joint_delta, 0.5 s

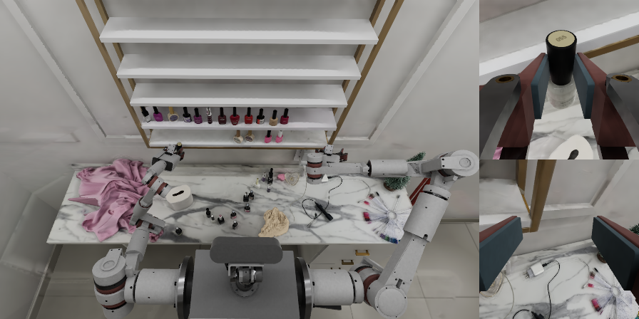R joints 31 64 -14 -116 61 107 94, 527 -379 466, 72 -49 -49, -39 -87 30, 59. L joints 33 83 -59 -121 -14 117 -22, 568 284 410, 80 -10 -59, -25 -95 -17, 21. Camera -114 18 1359, 55 0 -83, 0 -100 1

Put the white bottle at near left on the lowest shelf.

R500500500500500500500501 L447561519498628565378479
